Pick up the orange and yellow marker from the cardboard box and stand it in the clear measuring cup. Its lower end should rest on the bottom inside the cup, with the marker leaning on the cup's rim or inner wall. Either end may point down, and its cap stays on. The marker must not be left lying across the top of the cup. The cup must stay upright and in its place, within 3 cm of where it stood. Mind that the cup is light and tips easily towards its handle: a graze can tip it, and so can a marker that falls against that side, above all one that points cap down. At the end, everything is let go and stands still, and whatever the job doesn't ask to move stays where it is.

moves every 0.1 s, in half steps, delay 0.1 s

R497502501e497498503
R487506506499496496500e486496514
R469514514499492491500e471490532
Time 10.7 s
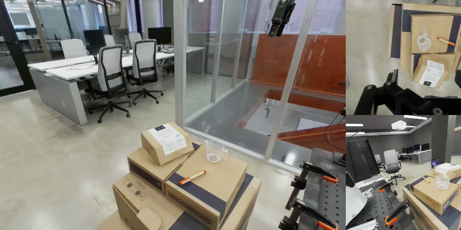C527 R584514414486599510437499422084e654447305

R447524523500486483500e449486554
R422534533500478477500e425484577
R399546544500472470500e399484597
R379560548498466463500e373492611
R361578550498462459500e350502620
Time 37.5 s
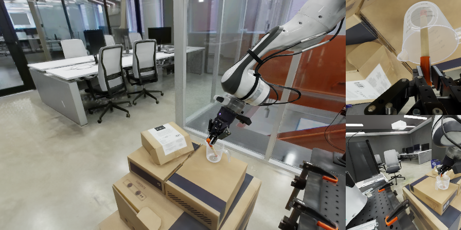C527 R537620413450584478541500409016e627480381

R501498498500498500516
R501498498500500500516
R501498498498500499509
hold
hold
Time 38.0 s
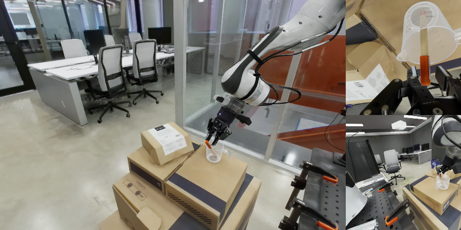C527 R537620413450584478541500409032e627480381

hold
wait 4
R506474502
R512452507
R521418512
R531392513
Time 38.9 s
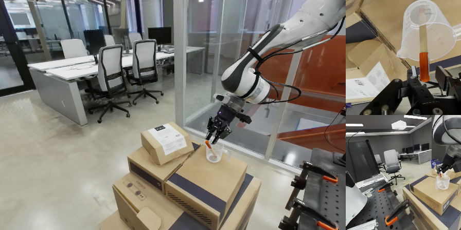C527 R537618414451584477541499409032e627478379

R535390508502500501527
R537396503502500501527
R529432496500502500524
R518462492500502500515
R508486490499502502507
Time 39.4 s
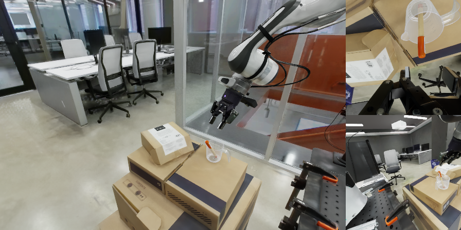C527 R542601417452585477542500409055e630467370

R499496491
R496498494
R494498498498504506500
R496496501
hold
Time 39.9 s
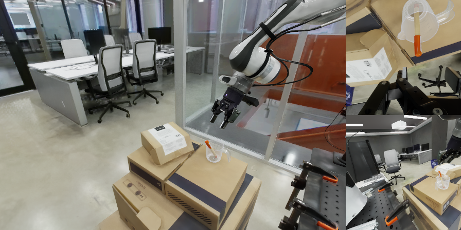C527 R542600415452584477541499409059e631465368

hold
hold
hold
R497504501
R497504501
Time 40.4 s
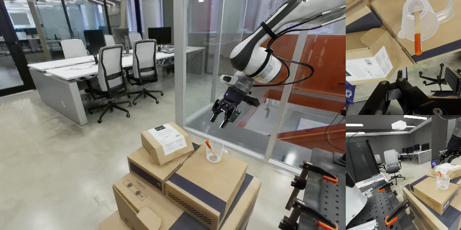C527 R542599415450584477541499409059e631465368

R499504502
R499504502
R499504502
hold
hold
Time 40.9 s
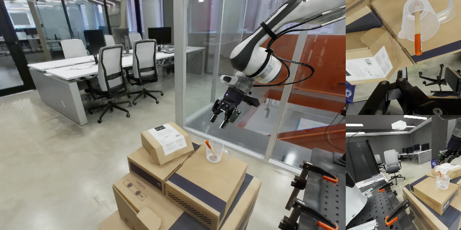C527 R542599415450584477541500409059e631465368

hold
hold
hold
hold
hold
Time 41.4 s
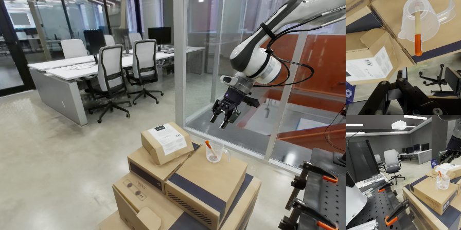C527 R542600415450584477541500409059e631465369

hold
hold
hold
hold
hold
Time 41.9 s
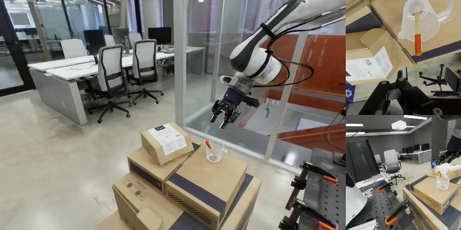C527 R542600415450584477541500409059e631465369

done
